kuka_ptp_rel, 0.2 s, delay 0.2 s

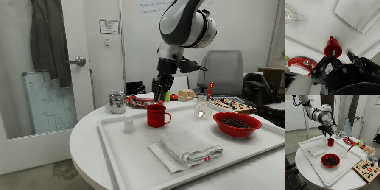R joints 10 26 3 -117 8 155 -20, 629 157 136, 18 13 -97, -44 90 3, 49. Camera 128 500 311, 85 -46 -25, -47 -88 -1

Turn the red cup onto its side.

PTP_REL {A1 -6.05, A2 -0.62, A3 4.71, A4 -3.01, A5 4.50, A6 3.41, A7 -9.15}
GRIP(40.1)
